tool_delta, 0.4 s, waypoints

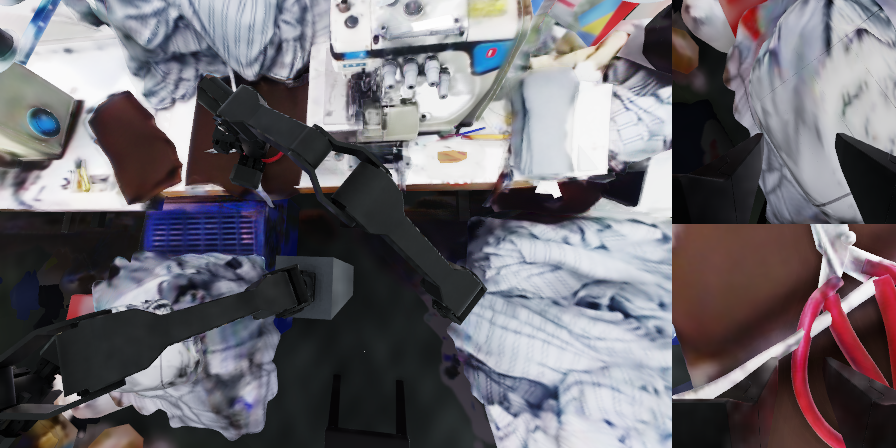R -275 597 286, -34 94 7, 26 2 97, 28. L -597 492 -205, -30 95 -11, 44 24 86, 44. Camera 615, -13 97 18, 99 13 0

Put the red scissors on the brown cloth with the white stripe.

R499499481500500500497 L500500500500500500501
